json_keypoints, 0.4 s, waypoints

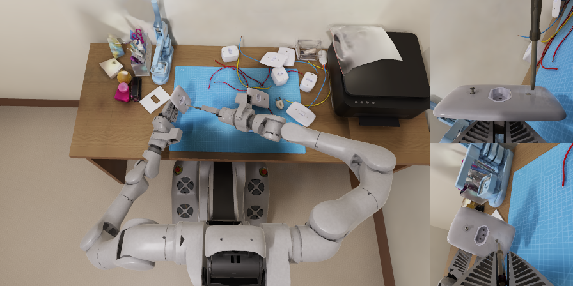R 542 80 131, 46 73 -51, 13 -62 -78, 12. L 606 210 92, 96 -30 -1, -15 -44 -88, 12. Camera -15 55 1252, 34 -1 -94, 1 -100 2
{"right": {"points": [487.3, -8.0, 192.5, 539.9, 89.5, 143.8, 543.9, 69.9, 119.2]}, "left": {"points": [491.7, 245.6, 93.0, 604.0, 203.2, 77.7, 608.7, 217.2, 105.8]}}

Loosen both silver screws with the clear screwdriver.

{"right": {"points": [486.8, -7.5, 193.0, 540.1, 86.5, 139.7, 542.6, 74.1, 124.2]}, "left": {"points": [490.9, 242.2, 92.6, 604.4, 203.6, 80.9, 607.4, 212.4, 98.6]}}
